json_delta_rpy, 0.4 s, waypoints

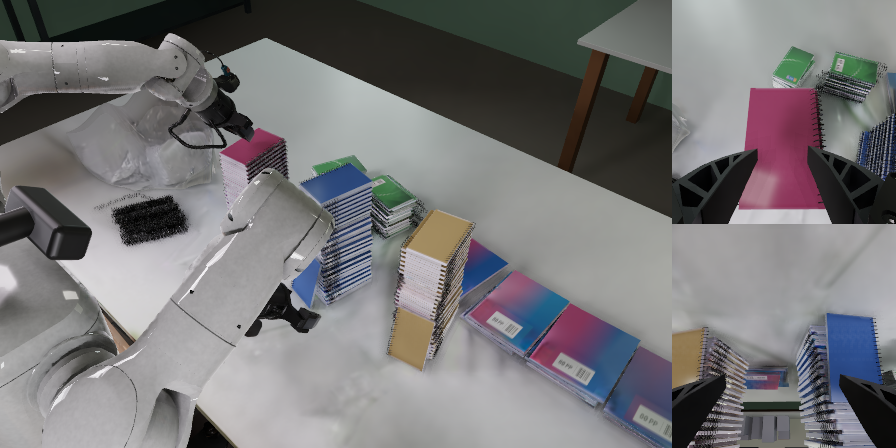R 440 -14 140, 71 -4 -71, 5 100 -1, 89. L 569 305 335, 56 7 -83, 13 -99 0, 51. Camera -70 -608 1038, 54 52 -66, 70 -72 -1

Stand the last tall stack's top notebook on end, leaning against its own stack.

{"right": {"position": {"x": -0.3, "y": 0.1, "z": -0.1}, "grip": 1.00}, "left": {"position": {"x": 21.7, "y": 5.2, "z": -36.4}, "rotation": {"roll": -0.1, "pitch": 0.1, "yaw": -0.1}, "grip": 0.56}}
